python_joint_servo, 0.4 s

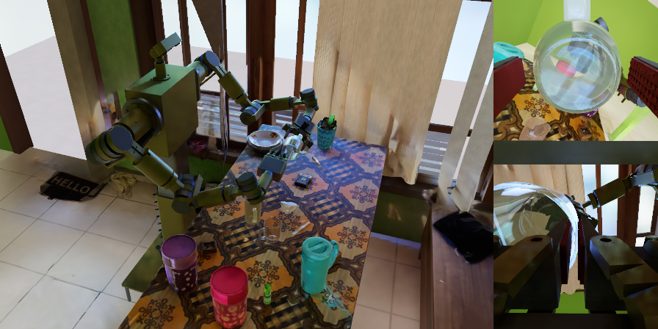R joints -54 106 -94 78 76 -84 -58, 530 11 380, -1 100 0, -99 -1 11, 5. L joints -132 -92 95 -67 -90 85 41, 563 76 376, 0 -100 0, -87 0 49, 81. Camera 909 -1476 1345, -28 78 -56, 94 34 0
right.servo_j([-0.943, 1.842, -1.634, 1.366, 1.322, -1.459, -1.018])
right.gripper.move(0.005)
left.servo_j([-2.302, -1.600, 1.652, -1.170, -1.578, 1.480, 0.723])
left.gripper.move(0.081)

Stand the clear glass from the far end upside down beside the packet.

right.servo_j([-0.947, 1.840, -1.634, 1.368, 1.320, -1.459, -1.014])
right.gripper.move(0.000)
left.servo_j([-2.295, -1.650, 1.684, -1.181, -1.542, 1.433, 0.712])
left.gripper.move(0.062)
